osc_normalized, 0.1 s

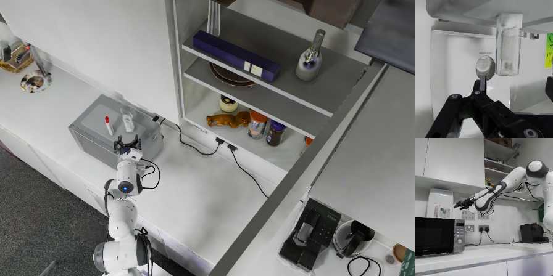R 528 474 362, 72 65 -24, -66 75 1, 73. Camera -42 -391 1862, 45 29 -85, 56 -83 1

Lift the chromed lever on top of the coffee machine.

[-0.009, -0.088, 0.002, -0.011, 0.021, -0.052, -0.68]
